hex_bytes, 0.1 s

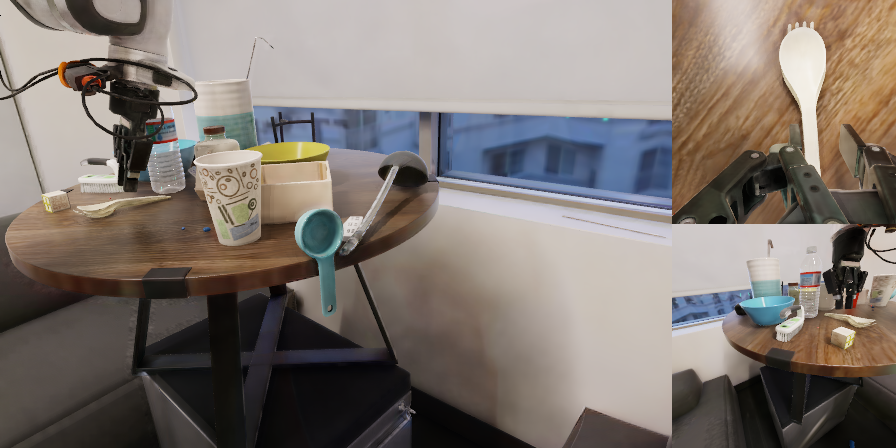R -369 185 735, -25 96 -9, -62 -9 78, 33. Camera 233, -2 36 93, 100 5 0

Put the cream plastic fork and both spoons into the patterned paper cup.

7FF8008088008008009E8
